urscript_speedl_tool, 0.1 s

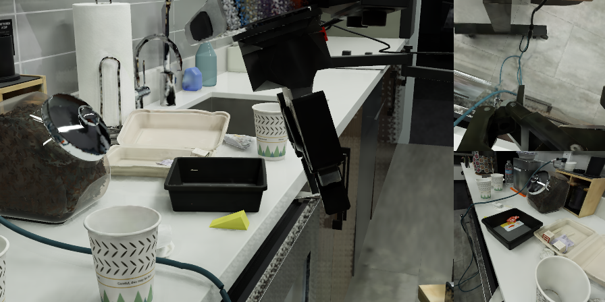R 94 198 526, 30 94 -13, 1 -14 -99, 83. Camera 385, 0 28 96, 100 0 0

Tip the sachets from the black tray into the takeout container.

speedl(in_tool([-0.070, -0.283, -0.052, -0.53, 0.10, 0.85]), a=5)
rq_move(33)
